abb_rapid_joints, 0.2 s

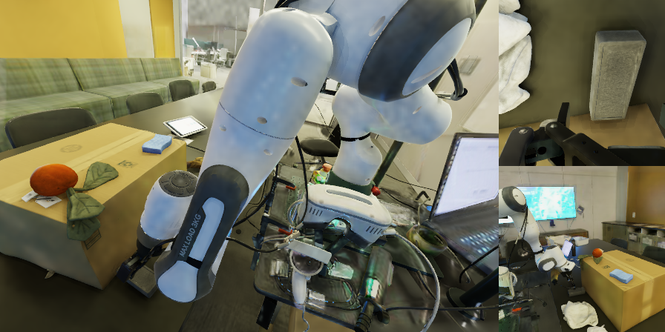R joints 61 54 -16 -119 48 187 13, 488 325 83, 35 1 -94, 14 99 6, 85. Camera 198 564 625, 17 -84 -52, -95 -28 15
MoveAbsJ [61.4,53.7,-15.5,-118.5,48.4,186.9,12.9], vmax, fine, tool0;
g_MoveTo 84.6;

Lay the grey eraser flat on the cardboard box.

MoveAbsJ [61.3,55.1,-15.5,-116.6,49.0,185.5,12.7], vmax, fine, tool0;
g_MoveTo 84.5;
